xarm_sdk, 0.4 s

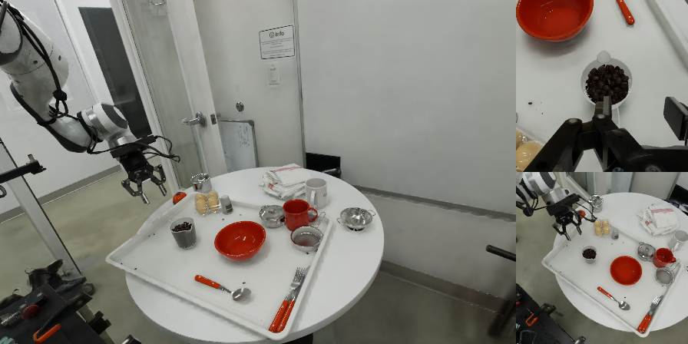R 516 204 187, -11 -60 -79, -96 27 -7, 50. Camera 136 -516 578, 72 54 -43, 54 -83 -14
arm.set_servo_cartesian([516.2, 204.0, 187.5, -175.0, -37.3, -109.0])
arm.set_gripper_position(501)

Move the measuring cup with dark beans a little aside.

arm.set_servo_cartesian([550.4, 216.6, 126.9, -180.1, -45.3, -99.8])
arm.set_gripper_position(495)
